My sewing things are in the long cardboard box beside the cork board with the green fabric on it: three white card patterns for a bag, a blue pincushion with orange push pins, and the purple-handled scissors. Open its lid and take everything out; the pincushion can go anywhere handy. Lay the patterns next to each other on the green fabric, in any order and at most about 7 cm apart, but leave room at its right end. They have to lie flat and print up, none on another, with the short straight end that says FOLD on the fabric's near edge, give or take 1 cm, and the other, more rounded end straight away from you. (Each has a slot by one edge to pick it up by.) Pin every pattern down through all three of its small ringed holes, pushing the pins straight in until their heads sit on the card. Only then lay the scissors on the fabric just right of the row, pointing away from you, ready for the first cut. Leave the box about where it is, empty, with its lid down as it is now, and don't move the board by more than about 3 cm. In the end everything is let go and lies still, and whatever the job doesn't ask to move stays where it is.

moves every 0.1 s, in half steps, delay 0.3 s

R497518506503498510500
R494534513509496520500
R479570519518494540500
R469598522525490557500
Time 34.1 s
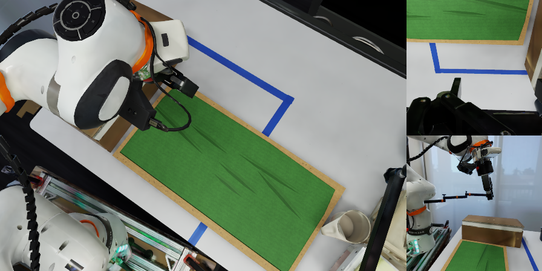C573 R473681333520596519419505559089e396602221

R456620516530488568500
R447632507532486574500
R443636509534486577500
R445636513534486577500
R453634518534488577500
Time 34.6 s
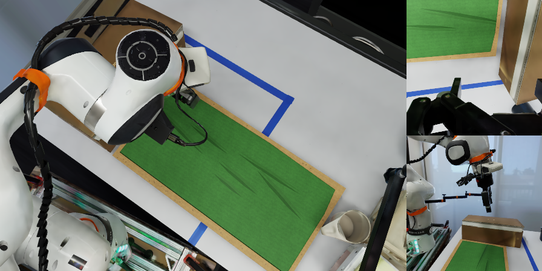C573 R467696335490595531420474554089e407600223

R459636521532488576500
R471620521525488564500
R501590522517490539500e525510803
R512588525512488530500e501550830
R513570523508488518500
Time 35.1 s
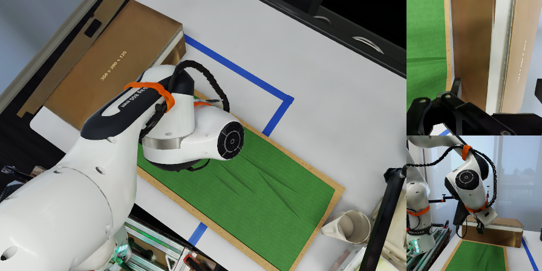C573 R452719336441564549447424536089e430597239

R505570520504490511500
R496568518500494504500
R487556521
R483548526
R481538527
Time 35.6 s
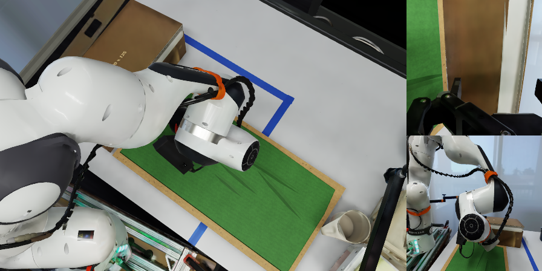C573 R450731339428548551461412528089e432601280

R483534526
R488526523
R493518520
R502508515
R505500513
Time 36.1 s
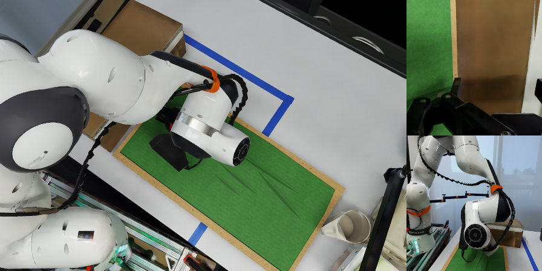C573 R444742342427549549460413528089e431607295

R509496511505500502500
R508492509505500502500
R508492509505500502500
R507494508505502502500
R507496508
